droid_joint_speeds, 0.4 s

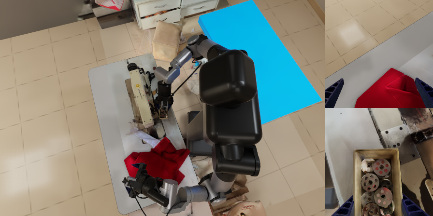R joints -24 -51 39 -112 109 -64 39, 268 -95 33, -3 57 -82, 100 5 0, 61. L joints -2 30 24 -125 47 74 102, 437 330 202, 78 -20 -59, -26 -97 -2, 103. Camera 260 203 1123, 2 -27 -96, -100 -5 0

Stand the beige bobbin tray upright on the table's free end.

[0.00, -0.15, -0.10, -0.11, -0.14, -0.05, 0.00, 0.80, 0.00, 0.00, 0.00, 0.00, 0.00, 0.00, 0.00, 0.00]
